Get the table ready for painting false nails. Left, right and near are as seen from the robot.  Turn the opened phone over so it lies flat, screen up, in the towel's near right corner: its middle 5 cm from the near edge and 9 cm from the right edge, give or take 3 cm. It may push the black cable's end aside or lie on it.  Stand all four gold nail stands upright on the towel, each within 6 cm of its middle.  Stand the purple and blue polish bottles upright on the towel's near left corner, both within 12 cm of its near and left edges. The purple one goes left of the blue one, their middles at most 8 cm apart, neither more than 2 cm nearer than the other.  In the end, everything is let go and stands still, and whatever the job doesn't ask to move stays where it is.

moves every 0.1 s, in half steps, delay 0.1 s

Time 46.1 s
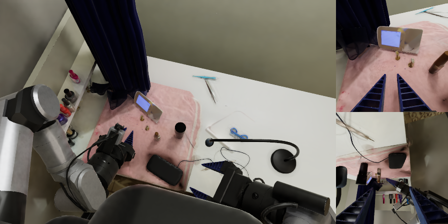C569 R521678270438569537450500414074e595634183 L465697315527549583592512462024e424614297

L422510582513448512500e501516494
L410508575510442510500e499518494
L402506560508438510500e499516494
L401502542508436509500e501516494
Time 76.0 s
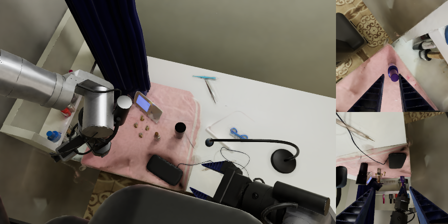C569 R521678270438569537450500414074e595634183 L437689295463592487440486579031e422571295

L465428508507522525500e570420473
L453420510510520528500e572416462
L444412516512514528500e565418451
L442410516514508526500e555424443
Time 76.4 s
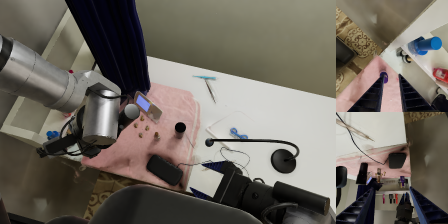C569 R521678270438569537450500414074e595634183 L430675296446584498455474585031e435556290

L448418517513504524500e547436445
L458434513512502518500e535454454
L473458510508500510500e520472469
L488482503503500505500e510488488
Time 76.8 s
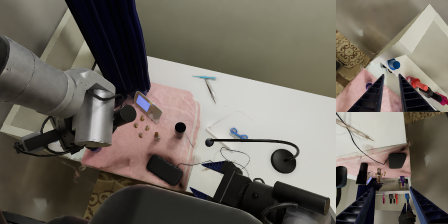C569 R521678270438569537450500414074e595634183 L421660298435576506462461584031e443545280

L496494501
hold
hold
hold
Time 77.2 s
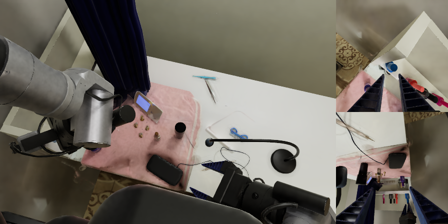C569 R521678270438569537450500414074e595634183 L420659298434575506463460584031e443544279

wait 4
L498504502498496500500e491506508
L495512505487488499500e467522526
L488522503474478493500e435540542
L479526498469470488500e419552544
L476524493469468488500e424552537
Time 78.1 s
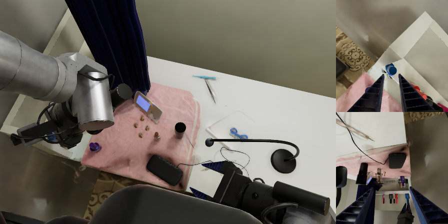C569 R521678270438569537450500414074e595634183 L417661298436576490453471584031e436548284

L482516494480478492500e450538523
L494508499493490495500e479518509
hold
hold
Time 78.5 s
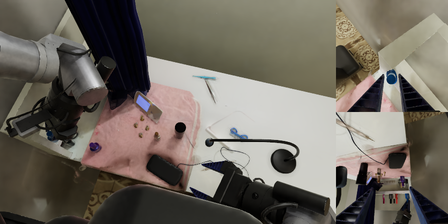C569 R521678270438569537450500414074e595634183 L414664297441576473442483580031e427555288

hold
hold
L502500500500500500478
L500500500500500500478
L500500500500500500487
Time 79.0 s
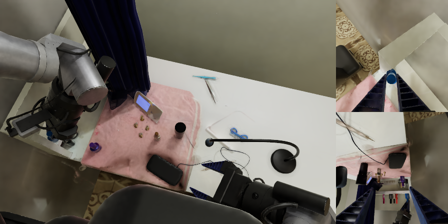C569 R521678270438569537450500414074e595634183 L414664297441576473442484580020e427555288

L500500500500500500493
L500500500500500500493
L500500500500500500493
hold
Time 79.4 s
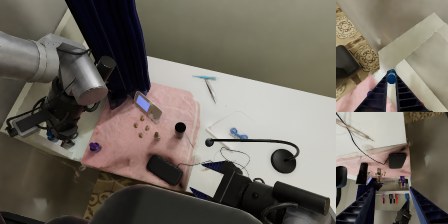C569 R521678270438569537450500414074e595634183 L414664297441576473442484580017e428555288

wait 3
L512496510503500503490e509504504
L541482530510502510490e531508510
L582468550517504515490e557516516
L615460551524504515490e571522517
L628462536525502513490e573528515
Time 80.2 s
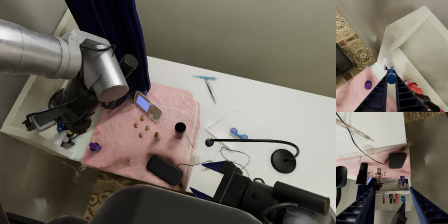C569 R521678270438569537450500414074e595634183 L425659304435573480444472578017e434557290

L616468518520502508490e562526511
L579480506513500503490e540520506
L533492501e515508503
L506500501
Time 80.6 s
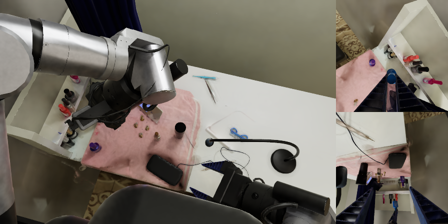C569 R521678270438569537450500414074e595634183 L445653307431572489446459574017e445561292

hold
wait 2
L502508500500500498490e499506504
L507534494495498495490e495528515
L512568487490492492490e489556527
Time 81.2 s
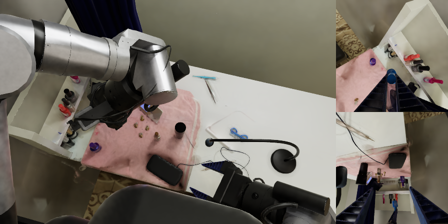C569 R521678270438569537450500414074e595634183 L445655307432572489446460574017e445564293

L515594476485486489490e485582534
L517610466483484485490e477596534
L515616456482480483490e471604527
L510610451483476485490e469604517
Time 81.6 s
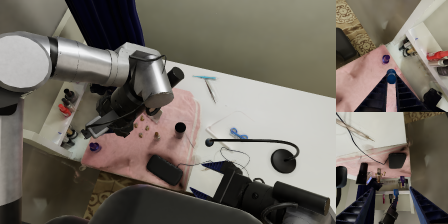C569 R521678270438569537450500414074e595634183 L448674302440576476436472572017e441579299

L506596454485476489490e471594508
L504576460488480492490e476574503
L503546475493488495490e485546499
L502518489498494498490e494520499
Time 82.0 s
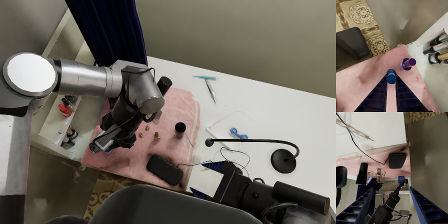C569 R521678270438569537450500414074e595634183 L449691294449577460425483564017e436595301

L502504498
hold
hold
hold
L500500500500500500516
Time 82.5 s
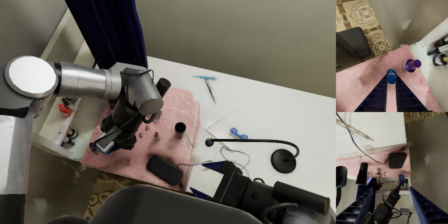C569 R521678270438569537450500414074e595634183 L450693293451577459424484562017e435598301

L500500500500500500516
L500500500500500500512
hold
hold
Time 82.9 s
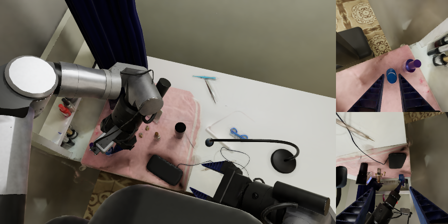C569 R521678270438569537450500414074e595634183 L450693293451577459423484562031e435597301

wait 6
L515474511e506486501
L541426528502502498500e516460501
L551412536505504495500e520450500
L531452522505504495500e510468500
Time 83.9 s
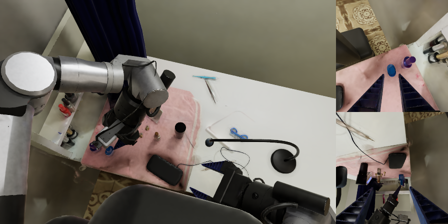C569 R521678270438569537450500414074e595634183 L454684296451577459424484563031e437594301

L507488505
hold
hold
hold
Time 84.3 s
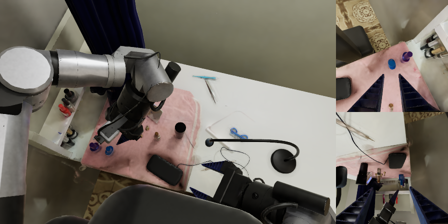C569 R521678270438569537450500414074e595634183 L456680297451578461424484563031e438591301

hold
hold
hold
hold
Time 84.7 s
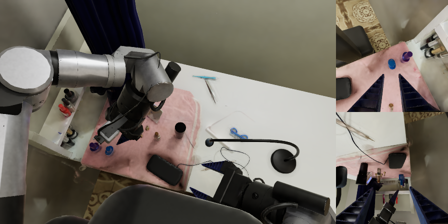C569 R521678270438569537450500414074e595634183 L456680297451578461424484563031e438591301

hold
hold
hold
hold
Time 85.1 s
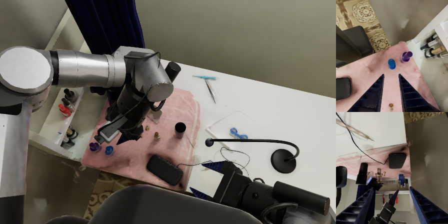C569 R521678270438569537450500414074e595634183 L456680297451578461424484563031e438590301

hold
hold
hold
hold
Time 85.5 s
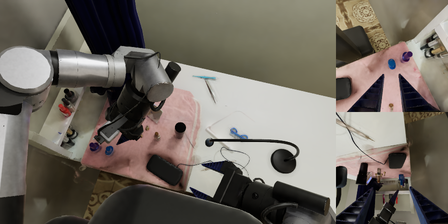C569 R521678270438569537450500414074e595634183 L456680297451578461424484563031e438590301

done
